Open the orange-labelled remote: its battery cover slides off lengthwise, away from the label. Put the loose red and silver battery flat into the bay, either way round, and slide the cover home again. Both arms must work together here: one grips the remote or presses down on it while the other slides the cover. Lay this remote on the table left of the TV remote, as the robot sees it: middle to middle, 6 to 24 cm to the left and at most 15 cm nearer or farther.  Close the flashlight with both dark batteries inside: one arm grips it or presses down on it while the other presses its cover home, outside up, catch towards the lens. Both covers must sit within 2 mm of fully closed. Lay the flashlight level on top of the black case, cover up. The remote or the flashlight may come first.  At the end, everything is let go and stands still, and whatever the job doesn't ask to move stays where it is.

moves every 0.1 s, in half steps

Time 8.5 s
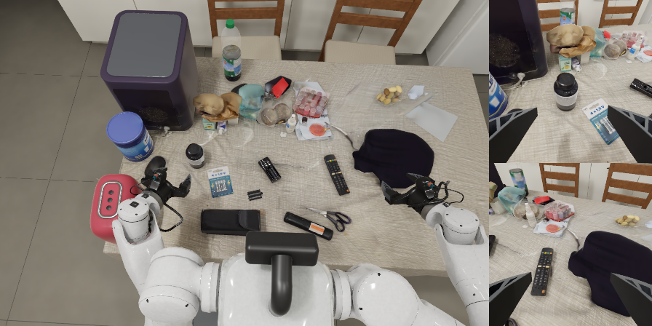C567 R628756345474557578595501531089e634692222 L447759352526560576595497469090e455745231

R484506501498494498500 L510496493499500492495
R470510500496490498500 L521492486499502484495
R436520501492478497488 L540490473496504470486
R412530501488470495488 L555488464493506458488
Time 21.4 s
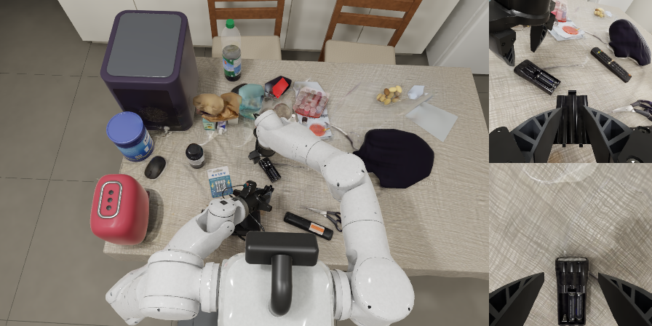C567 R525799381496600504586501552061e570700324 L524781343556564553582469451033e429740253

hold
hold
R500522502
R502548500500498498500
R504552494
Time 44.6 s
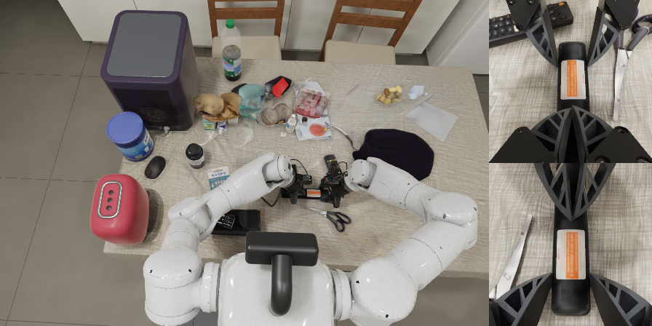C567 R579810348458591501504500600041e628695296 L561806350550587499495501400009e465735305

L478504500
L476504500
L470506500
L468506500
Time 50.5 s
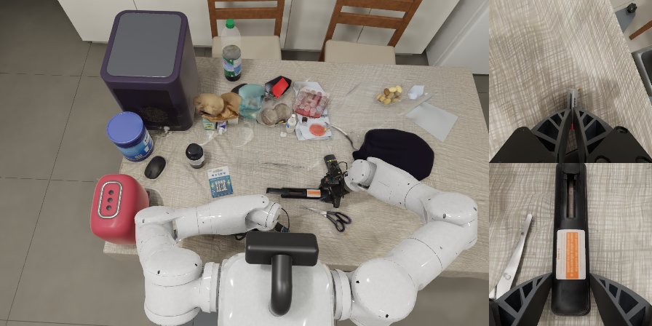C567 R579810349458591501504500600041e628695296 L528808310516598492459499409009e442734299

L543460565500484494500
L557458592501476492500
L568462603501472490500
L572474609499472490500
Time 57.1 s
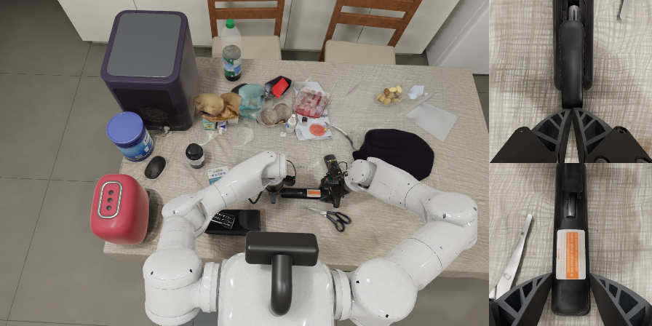C567 R579810349458591501504500600041e628695296 L534810351513599500496500400009e461734306

L526498496
L508498499
L492498501
L490498501
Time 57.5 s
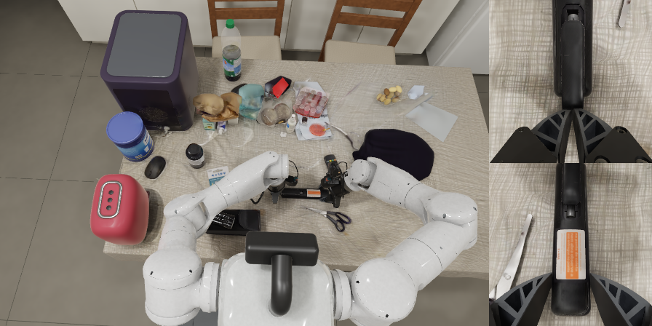C567 R579810349458591501504500600041e628695296 L535810351513599500496501400009e462733307

hold
L502500498
hold
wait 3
L510500497
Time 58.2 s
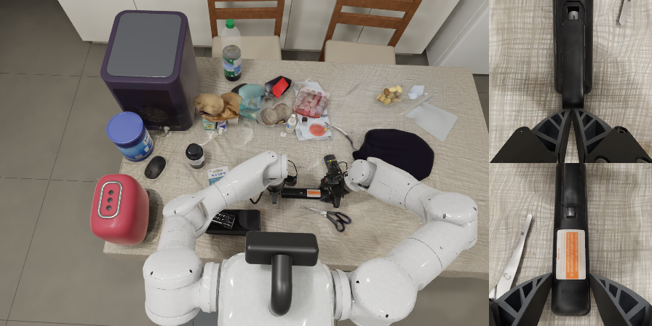C567 R579810349458591501504500600041e628695296 L534810351513599500496500400009e462733307

L516500499
L520498499
L518498501
L518498503
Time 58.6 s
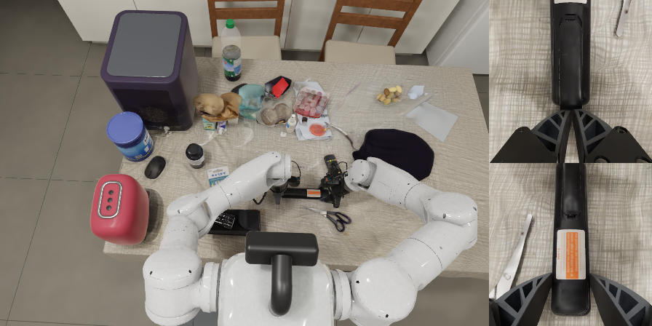C567 R579810349458591501504500600041e628695296 L537810350513599499496500400009e464734307

L520498503
L516496503
L508496503
L506496502
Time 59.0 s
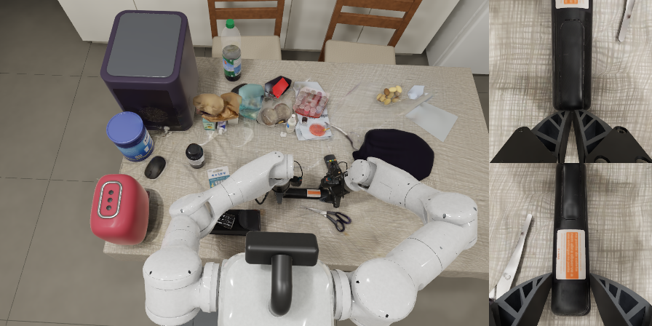C567 R579810349458591501504500600041e628695296 L539810351513599499497500400009e466733307

L506496502
L494490502
L482484501
L478478500
L478476502500498500500
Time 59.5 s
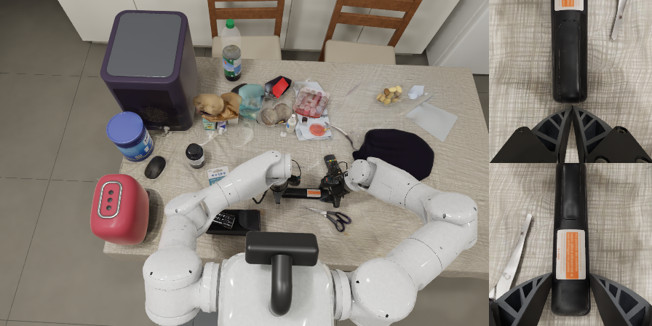C567 R579810349458591501504500600041e628695296 L537806350514599499496500400009e461733307

L472458496500498494500
L461440493499498492500
L443426490501498486500
L435418485501500482500
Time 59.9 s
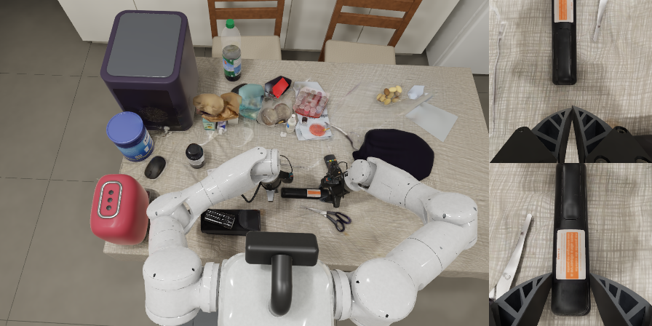C567 R579810349458591501504500600041e628695296 L530792348524597499496500400009e449731306

L429432483501498484500
L435444483499498484500
L451464486499498488500
L461478493500498494500e451478488
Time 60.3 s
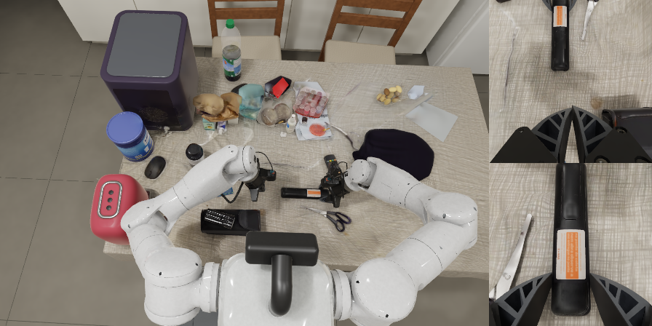C567 R579810349458591501504500600041e628695296 L520781344534594499496500400009e435729300

L479492493e470480498
L484500505
L494502502
L494502502
L494502502
L494502502
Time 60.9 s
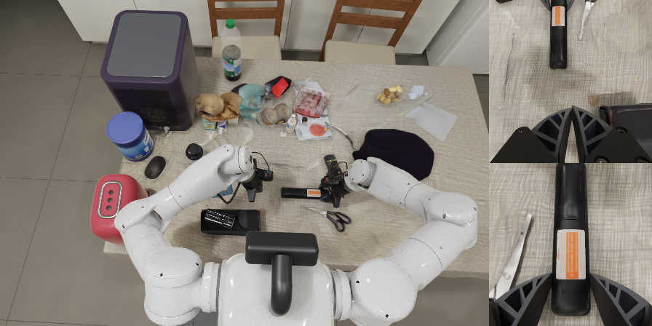C567 R579810349458591501504500600041e628695296 L519781344535594499496500400009e432727300

L496502500
hold
hold
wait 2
R500500500500500500516
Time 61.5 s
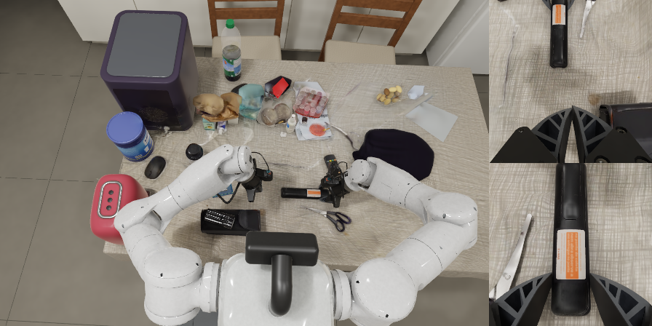C567 R579810349458591502504500600042e628695296 L518781344534594499496500400009e432727300

R500500500500500500516
R500500500498500500511
hold
hold
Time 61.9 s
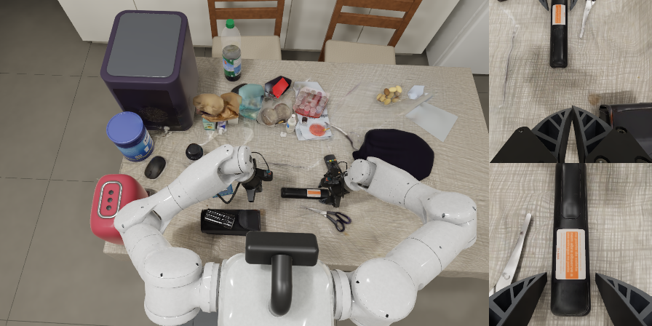C567 R579810349459591501504501600055e628695296 L518781344534594499496500400009e432727300

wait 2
R500496500
R500492500
R500484502
R502478500
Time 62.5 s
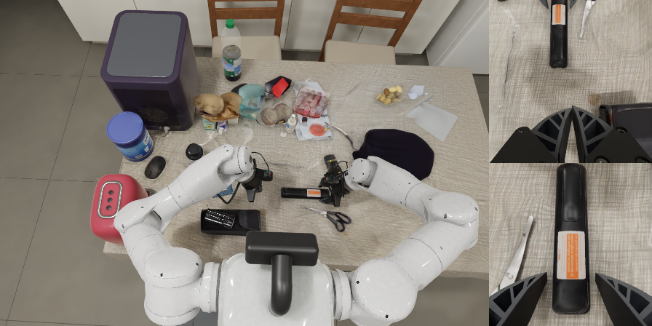C567 R579808349458591501504501600055e629694295 L518781344534594499496500400009e432727300

R514460495
R527444488
R549424482
R564412473
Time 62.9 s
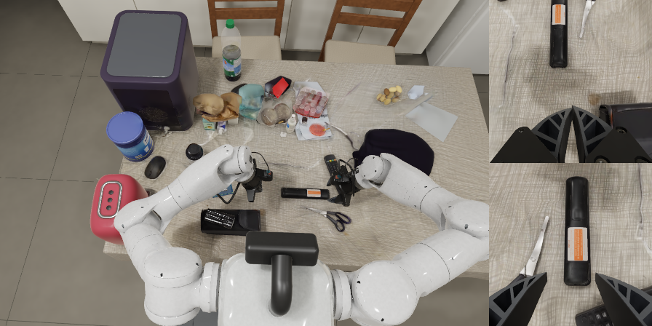C567 R586795345458591500503502600055e634688288 L518781344534594499496500400009e432727300

R572416473
R568426475
R551448482
R533464490
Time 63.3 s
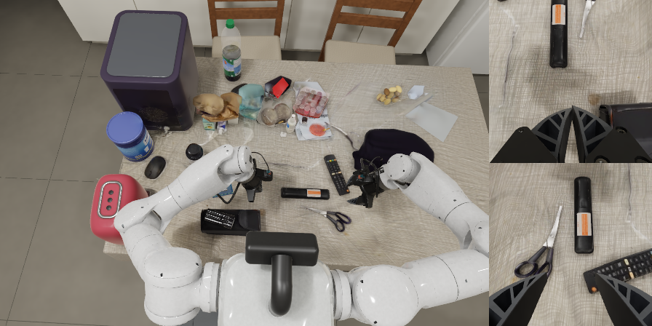C567 R599783340459591500504502600055e640683275 L518781344534594499496500400009e432727300

R514482495
R502494500
hold
hold
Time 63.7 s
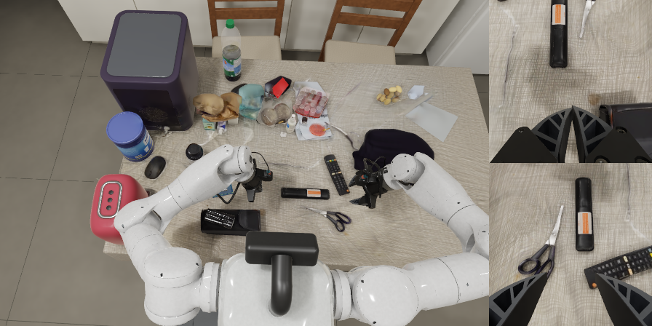C567 R600781340458591501504501600055e640683273 L518781344534594499496500400009e432727300

hold
hold
hold
hold
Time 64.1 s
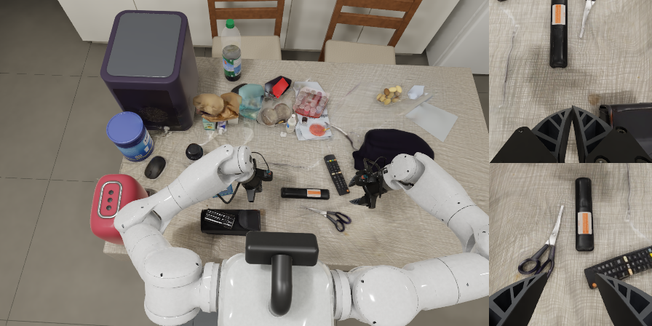C567 R600781340458591501504501600055e640683273 L518781344534594499496500400009e432727300

hold
hold
hold
hold
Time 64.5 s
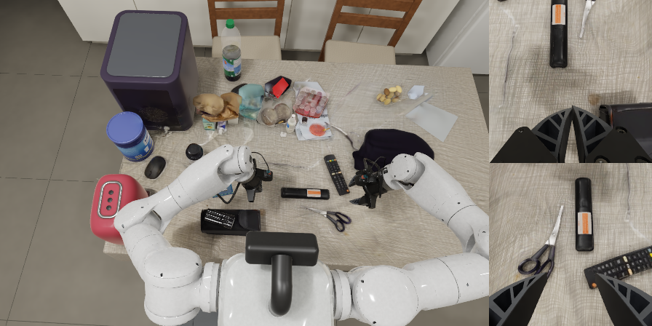C567 R600781340458591501504501600055e640683273 L518781344534594499496500400009e432727300

hold
hold
hold
hold
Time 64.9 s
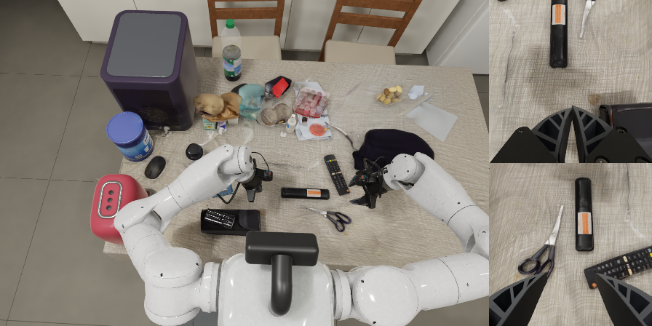C567 R600781340458591501504501600055e640683273 L518781344534594499496500400009e432727300

done
